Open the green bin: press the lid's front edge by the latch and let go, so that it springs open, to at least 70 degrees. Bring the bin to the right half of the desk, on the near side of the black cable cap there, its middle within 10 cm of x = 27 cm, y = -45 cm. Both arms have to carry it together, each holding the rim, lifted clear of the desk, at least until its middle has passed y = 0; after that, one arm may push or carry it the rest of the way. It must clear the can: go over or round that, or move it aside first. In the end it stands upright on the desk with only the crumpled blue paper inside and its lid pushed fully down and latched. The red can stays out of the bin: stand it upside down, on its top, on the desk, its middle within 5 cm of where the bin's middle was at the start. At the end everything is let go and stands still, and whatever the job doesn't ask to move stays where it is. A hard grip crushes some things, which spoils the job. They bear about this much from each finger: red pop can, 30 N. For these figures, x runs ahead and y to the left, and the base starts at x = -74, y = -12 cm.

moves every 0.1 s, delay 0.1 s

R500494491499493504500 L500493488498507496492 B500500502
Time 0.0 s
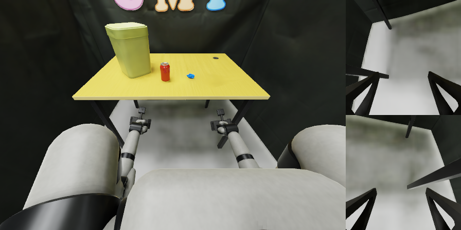C545 R585655383516567573597477500089e573600266 L440651386485564575597524499089e450600267

R501488480498486508500 L500487476496514492491
R508487473497483507494 L495486469495517491486
R511492469495484507494 L493491466494516492491
R505490471495484508493 L497488467495516492486
R505485474497484507500 L499482471496516492491
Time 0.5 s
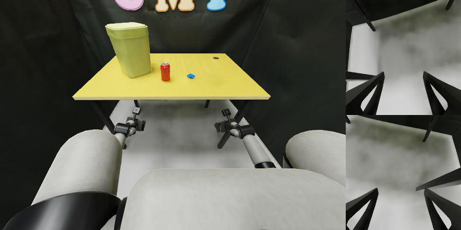C545 R584647375487568572597492525083e585598256 L441644375513568573596510474068e438597257

R505475481499485505494 L497472478497514493485
R505468485500487504500 L498464484499513495490
R503455492502489503494 L499452491502511496482
R504448495502491502500 L499446495503510497488
R503445497503492502493 L499444497504509497482
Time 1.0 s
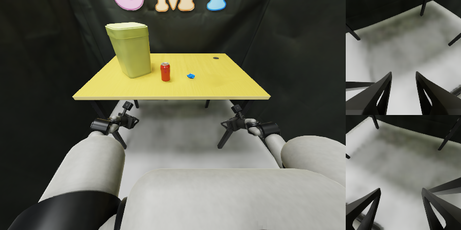C545 R585629368464564567589501546073e597591249 L439624368536565567588500453040e426590249

R503446498503492502495 L499443497504509497489
R503446498503491502493 L500443498503509497482
R503445498503491502495 L500443499503510497488
R501443501504493501494 L506445503505507498489
R498446502504493501500 L512451505505503498495
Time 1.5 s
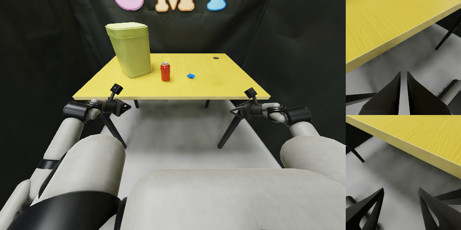C545 R586601367451557566581501559062e603585250 L438596368549557566580500440010e420583251

R490461506503496502500 L525467509503499497493
R485473510 L528477513503494498500
R483481510501501501500 L530486512503494498500
R480487513502503501500 L530490512503493498500
R476494516502505502500 L532493514502491498500e517510520
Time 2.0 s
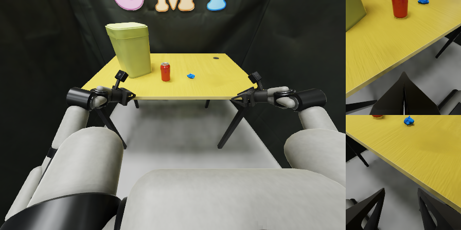C545 R580584371448554566578499562059e605581256 L449583372546553571584501445000e423584259

R470496517502505502500 L537492514502491498500e521510522
R483495513502504500500e494501513 L524492510502494498500
R481494514502504500500e494500515 L524492510502495498500
R476497517501506501500 L526495512502492499500
R468498519501506502500 L535495513502492498500
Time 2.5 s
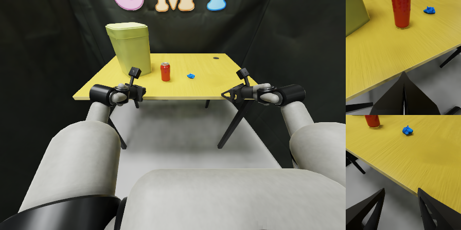C545 R568582378452550572583499556059e601583264 L463582379536550579591501458000e432589267

R482497514501504501500 L521494509502494498500
R486497512501504500500 L513494505501497499500e507499508
R487499513501505500500 L506497504500497500500e501497506
R480500512500503501500 L510499503500499500500
R488499511500504500500 L507499503500498500500
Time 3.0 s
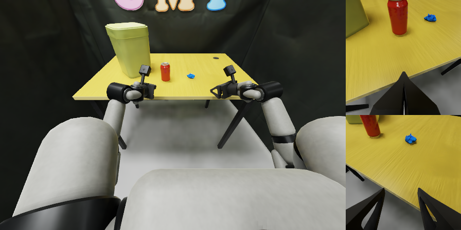C545 R556581385455547576586500551059e593586272 L472580382530548583594500466000e440592273

R492499509500504500500 L507499502
R492500506 L505498502500499499500
R494502505500502500500e497498505 L503500501
R496501505 L502501500
R495501504500502500500
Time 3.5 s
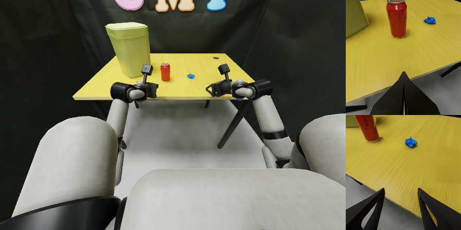C545 R551581388458547578588500548059e589587276 L474579383529546584594500467000e442592274

R495500505
R493500505
R498501504
R501500502
R502502501
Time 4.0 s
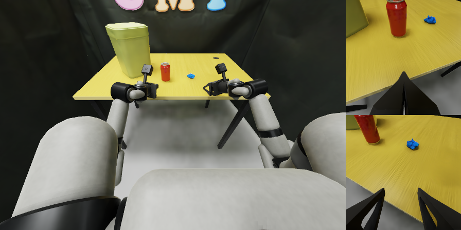C545 R548581390458546578588501547059e587586278 L474579383529547583594499467000e442592274

R501502501
R502502501
R502502501
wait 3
R500493500e499494500 L500493500e500493499
R500486500e499487500 L500486500e500486499
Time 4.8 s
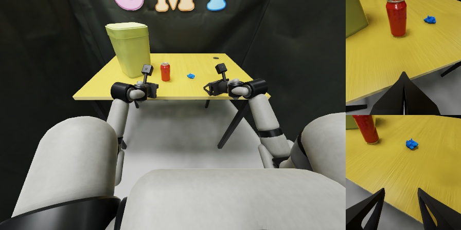C545 R549581390459546579589500546059e587586278 L474579383529547583595500468000e442591275

R499481500e498481499 L500480500e500480498
R499478499e498477498 L500478500e500476496
R498477498e499476498 L501477499e500476497
R500480499e499477497 L500478500e501477496
R501479499e499475497 L499478500e501476495
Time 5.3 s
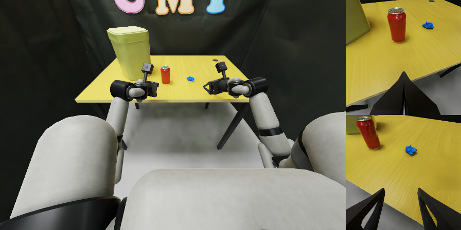C546 R553581388460546579589500546059e592588276 L479580381529547584595500468000e446593273

R500478498e499476497 L501478499e501476496
R498478498e499477498 L502479499e500478497
R499480499e499478498 L500480500e500478496
R500478499e499476498 L500478500e501476496
R499477499e499476498 L501478499e500477497
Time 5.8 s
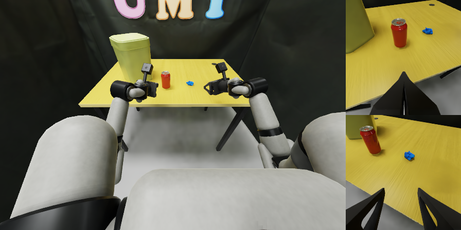C546 R553584389460547579589500546059e592590276 L478583381528547584595500468000e446596273

R500480499e499477497 L500479499e501477496
R501478499e499475497 L499478499e501476495
R499478499e499476498 L501478499e500476496
R498478499e500477498 L502478499e500477497
R499479499e499478498 L500478500e500478497
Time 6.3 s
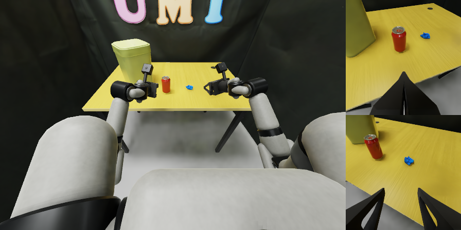C545 R549582389460547579589500546059e587588277 L475581382529547583595500468000e442593274

R500478499e499476497 L499478500e501476496
R499478498e500476498 L501478499e500477496
R500479499e499477497 L500479500e501477496
R501479499e499476497 L499478500e501476495
R500479498e500476497 L500478499e500476496
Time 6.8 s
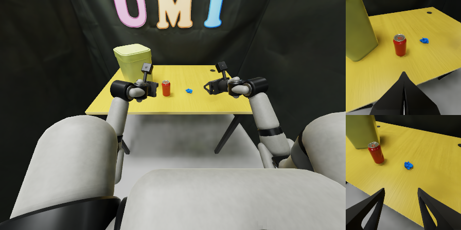C546 R553582389459546579589500546059e592588278 L478581381528547584595500469000e447594274

R500480499e499477497 L500479499e501477495
R501478499e498475497 L500478499e501475495
R500478499e499475497 L500478499e501476495
R498478498e500477498 L501478499e500477497
R500479499e499477498 L501479500e500478496
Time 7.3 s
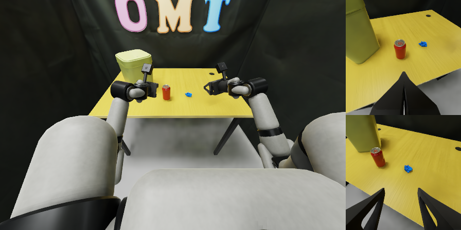C545 R549583391458546578588500547059e589589280 L474581383527547584595500470000e444594274

R501478499e499476497 L500477500e501476496
R499478499e500476498 L501477499e500476497
R499480499e499477497 L500479499e501477496
R501478499e499475497 L499478500e501476495
R500478499e500475497 L500478499e501476496
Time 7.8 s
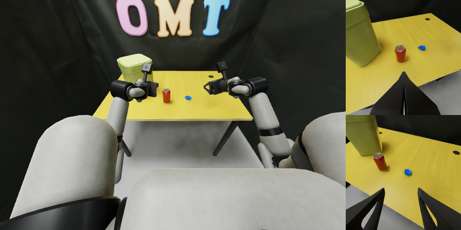C546 R554581392460546579589500546059e592587280 L479580385528547584595501468000e447593277

R498478498e500477498 L502478499e500477497
R500480499e499478498 L500478500e500478496
R500479499e499476497 L499477500e501476496
R499478498e500476498 L501477499e500476497
R500479499e499477497 L500479500e501477496
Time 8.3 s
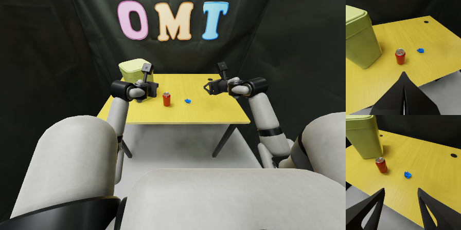C545 R552582393458546578588500548059e593588282 L478580384527547584595500470000e448593276

R501478499e498475497 L499478500e501476495
R500478499e499476497 L500478499e500476496
R498479498e500477498 L502478499e500478497
R499479499e500478498 L500479500e501478496
R501478499e499476497 L499478500e501476496
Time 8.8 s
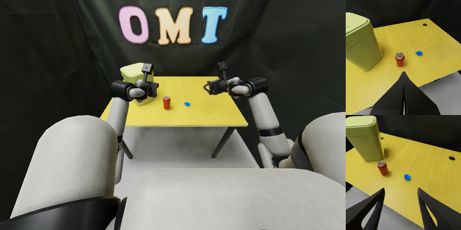C546 R552589388459546578589500547059e591595276 L478587380528547584595500468000e446600272

R500478499e500476498 L501478499e500477497
R500480499e499477497 L500479499e500477496
R501485499e499483497 L499485500e501483495
R500492499e500490497 L500492499e501490496
R499499498e500497498 L501498499e500497496
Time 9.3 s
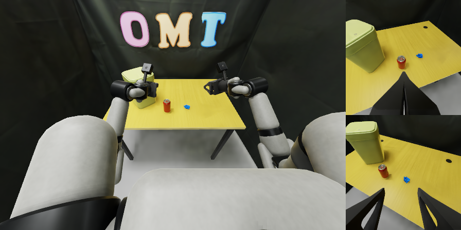C545 R550583391460546579589499546059e588589278 L474581383527547584595501469000e443595275

R499501498e500499498 Le500499497
R499501498e500499498 Le500499497
hold
hold
hold
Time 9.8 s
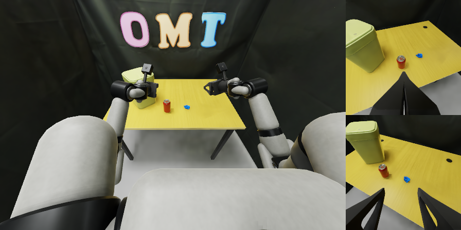C545 R550584390460547579589500546059e588589278 L475582383528547584595500468000e443595275

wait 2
B505500503
B510499505
B515499507
B518499508
B519499508
B519499508
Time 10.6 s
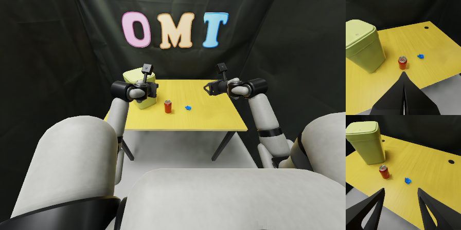C546 R551583394458547578588500547059e591589282 L477582386527547584595500469000e446594277

B519499508
B519499508
B519499508
B519499508
B519499508
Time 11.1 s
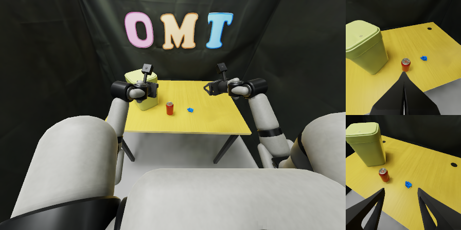C545 R552584391459547578589500546059e591589279 L477582383528547584595500468000e446595275

B519499508
B519499508
B519499508
B519499508
B519499508
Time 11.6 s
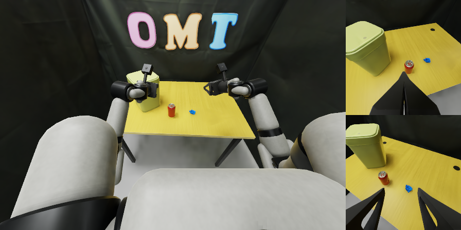C545 R546580390459547578589500546059e584586278 L471579382528547584595500468000e439591274

B519499508
B519499508
B519499508
B519499508
B519499508
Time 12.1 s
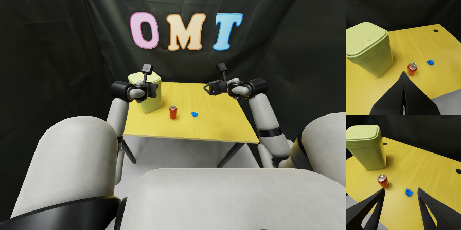C546 R553586389459547578589500546059e591592277 L478584382528547584595500468000e446597274

B518500508
B518500508
B519500508
B519500508
B519500508
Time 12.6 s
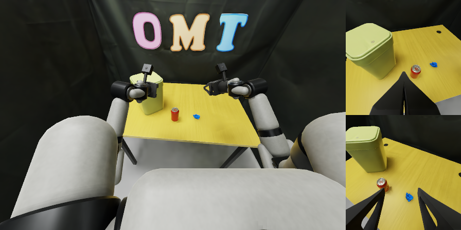C546 R552584391459547578589500546059e591590279 L477582383528547584595500468000e446595275

B519500508
B519501508
B519501508
B519501508
B519501508
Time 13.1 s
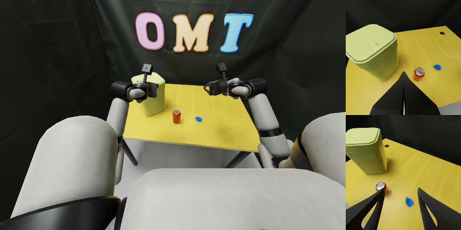C546 R550586390459547578589500546059e588592277 L475584382528547584595500468000e443597274

B519500508
B519500508
B519500508
B519500508
B519501508
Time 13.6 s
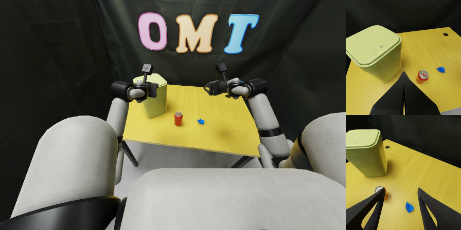C546 R550584392459547578589500547059e589590280 L475582384528547584595500469000e444595276

B519501508
B519501508
B519500508
B519500508
B519500508
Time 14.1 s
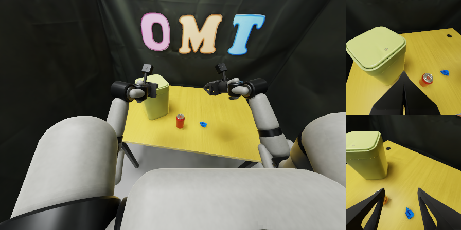C545 R549585392459547578589500546059e587590280 L474583384528547584595500468000e442596276

B519501508
B519501508
B519501508
B519500508
B520500508
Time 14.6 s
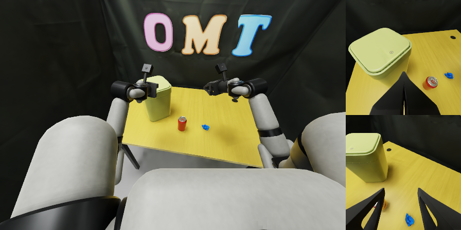C546 R546583391459547578588500547059e585588279 L471581383528547584595500469000e440594274

B520500508
B520500508
B519501508
B519501508
B519501508
